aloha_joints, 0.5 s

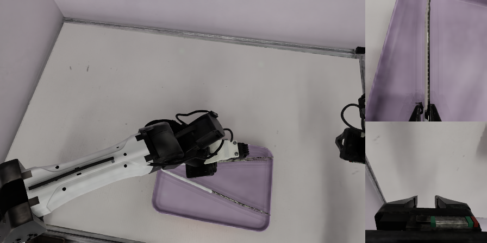R joints 7 86 75 -53 3 7, 358 -364 182, 43 0 -90, -1 100 -1, 26. L joints -55 127 109 -45 11 20, 282 -62 107, 10 -48 -87, -98 -20 0, 5. Camera 131 -14 758, 36 7 -93, 15 -99 -1
[-0.961, 2.213, 1.899, -0.779, 0.196, 0.356, 0.06, 0.120, 1.500, 1.304, -0.927, 0.053, 0.114, 0.29]

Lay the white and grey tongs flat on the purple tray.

[-0.962, 2.225, 1.825, -0.685, 0.196, 0.359, 0.00, 0.120, 1.500, 1.304, -0.927, 0.053, 0.114, 0.29]
